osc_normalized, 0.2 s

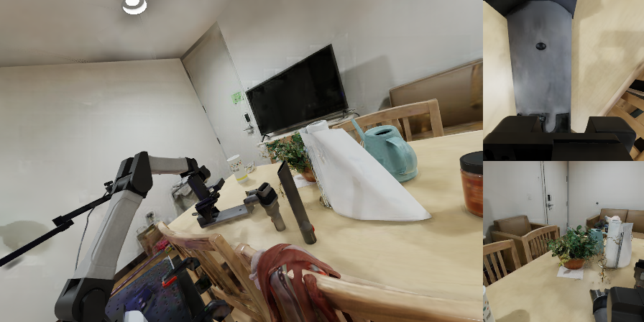R 359 302 50, 8 -14 -99, -64 -77 6, 19. Camera 215 -459 394, 47 86 -22, 76 -52 -40

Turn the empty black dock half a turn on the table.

[0.028, -0.027, -0.001, 0.004, 0.002, 0.228, 1.00]
